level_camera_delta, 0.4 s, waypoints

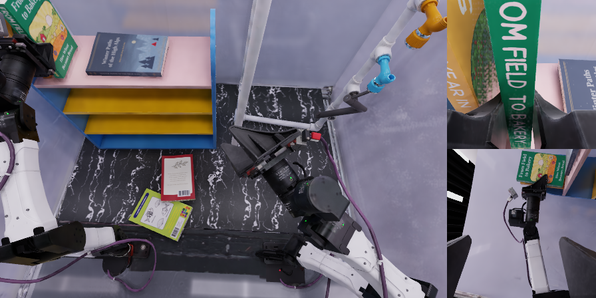R 29 407 220, -58 -20 79, -14 98 15, 96. L -436 403 473, -2 -8 100, 100 0 2, 23. Camera 903, 2 90 44, 100 -2 0

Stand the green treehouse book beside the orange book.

R500500500500500500499 L501510497501500501477
